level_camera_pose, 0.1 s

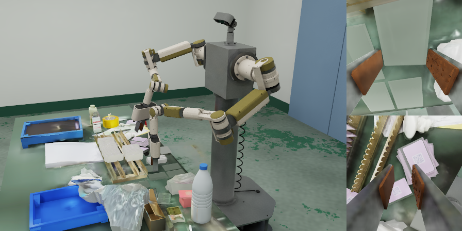R -205 767 1867, -29 94 18, 69 7 72, 25. L -98 859 1582, 0 100 0, -19 0 98, 62. Camera 880, 0 34 94, 100 0 0
R449692717471594518569507572025 L475715645500600500481500598062

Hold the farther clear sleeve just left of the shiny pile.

R449692715469594517564506577024 L478713647500600500486500599052
